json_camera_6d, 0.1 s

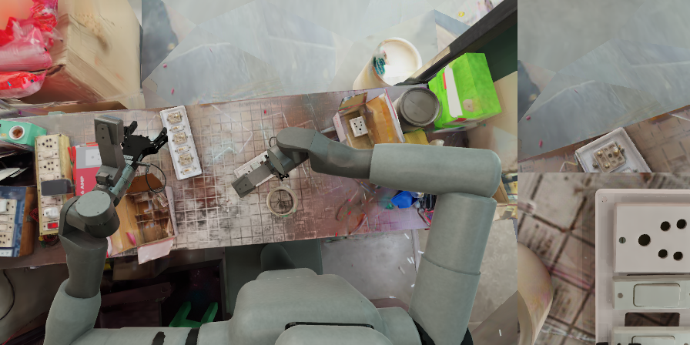R 46 -10 892, -8 14 99, -53 -84 8, 13. L -279 -110 743, 17 -74 66, 98 21 -1, 70. Camera 927, 1 -10 -100
{"right": {"position": [0.046, -0.010, 0.892], "rotation": [-0.845, 0.516, -0.141, -0.529, -0.845, 0.080], "gripper": 0.013}, "left": {"position": [-0.279, -0.110, 0.743], "rotation": [0.135, -0.643, -0.754, 0.977, 0.215, -0.009], "gripper": 0.070}}

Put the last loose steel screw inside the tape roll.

{"right": {"position": [0.046, -0.010, 0.894], "rotation": [-0.845, 0.516, -0.141, -0.529, -0.845, 0.081], "gripper": 0.004}, "left": {"position": [-0.279, -0.110, 0.743], "rotation": [0.135, -0.643, -0.754, 0.977, 0.215, -0.009], "gripper": 0.070}}
